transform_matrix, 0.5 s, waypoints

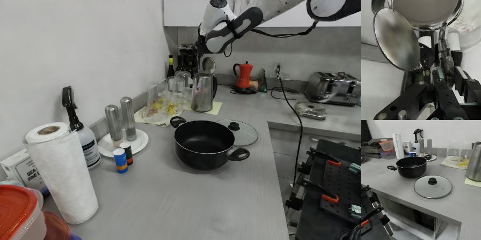R 857 -252 342, 55 -47 -69, 66 75 0, 19. Camera 254 646 492, 56 -68 -48, -77 -64 1
matrix: -0.520 0.656 0.547 0.857 0.454 0.755 -0.473 -0.252 -0.724 0.003 -0.690 0.342; gripper: 0.019

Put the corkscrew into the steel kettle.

matrix: -0.595 0.589 0.546 0.829 0.432 0.808 -0.400 -0.250 -0.677 -0.002 -0.736 0.302; gripper: 0.000
